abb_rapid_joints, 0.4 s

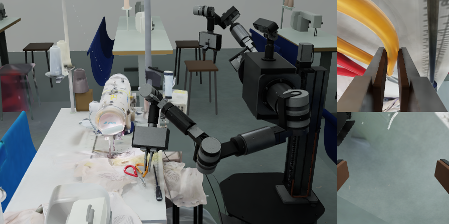R joints 54 30 -10 -115 131 112 19, 289 -504 210, 1 -2 -100, 66 -75 2, 74. L joints 8 72 -31 -70 146 -127 -102, 673 505 25, 14 56 -82, -97 24 0, 8. Torso joints 372. Base. Head 16 36. Camera 663 1980 830, -5 -93 -36, -100 5 0
T_ROB_R: MoveAbsJ [54.3,29.6,-9.8,-115.5,130.8,112.0,19.2], vmax, fine, tool0;
T_ROB_R: g_MoveTo 74.0;
T_ROB_L: MoveAbsJ [7.7,71.7,-30.7,-69.7,145.8,-127.1,-102.1], vmax, fine, tool0;
T_ROB_L: g_MoveTo 8.1;
Set_torso [372.0];
Set_base [0.0,0.0,0.0];
Set_head [15.9,35.5];

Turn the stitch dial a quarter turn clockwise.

T_ROB_L: MoveAbsJ [8.1,71.3,-30.5,-69.9,145.8,-126.4,-102.2], vmax, fine, tool0;
T_ROB_L: g_MoveTo 23.1;
Set_head [15.9,35.6];
